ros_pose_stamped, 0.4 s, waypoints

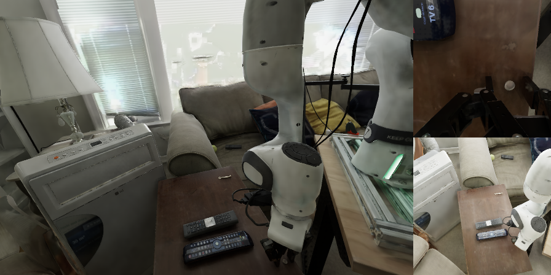R 242 262 12, 0 1 -100, -81 -59 0, 36. Camera 289 581 529, 40 -81 -42, -91 -40 -8
pose: {position: {x: 0.2418, y: 0.2620, z: 0.0117}, orientation: {x: -0.890, y: 0.455, z: 0.004, w: 0.003}}
gripper: {position: 0.0361}

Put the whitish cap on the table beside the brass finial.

pose: {position: {x: 0.2418, y: 0.2618, z: 0.0115}, orientation: {x: -0.890, y: 0.456, z: 0.001, w: 0.000}}
gripper: {position: 0.0000}
